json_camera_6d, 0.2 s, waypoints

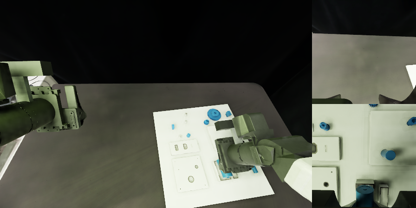R 243 222 462, -5 37 93, 99 -10 9, 30. L -242 37 374, -3 -24 97, 100 -3 2, 72. Camera 564, 0 -56 -83
{"right": {"position": [0.243, 0.222, 0.462], "rotation": [-0.123, -0.925, 0.359, 0.991, -0.098, 0.087], "gripper": 0.030}, "left": {"position": [-0.242, 0.037, 0.374], "rotation": [-0.024, -0.971, -0.239, 0.999, -0.030, 0.022], "gripper": 0.072}}

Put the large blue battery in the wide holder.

{"right": {"position": [0.243, 0.223, 0.461], "rotation": [-0.123, -0.926, 0.357, 0.991, -0.098, 0.087], "gripper": 0.000}, "left": {"position": [-0.242, 0.037, 0.374], "rotation": [-0.024, -0.971, -0.238, 0.999, -0.030, 0.022], "gripper": 0.072}}
